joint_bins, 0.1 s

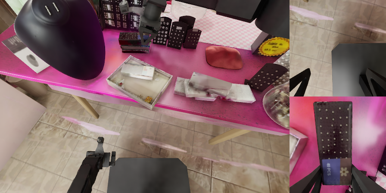R joints -85 7 96 -50 -82 44 63, 665 28 58, 1 26 -97, 100 -5 0, 46. L joints -19 -7 0 70 6 -2 -35, 284 250 -398, 27 0 -96, -1 -100 0, 99. Torso joints 11. Base. Camera 217 26 381, 50 0 -87, 0 -100 0

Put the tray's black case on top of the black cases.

128 128 128 128 129 128 127 90 128 128 128 128 128 128 128 253 128 128 128 128
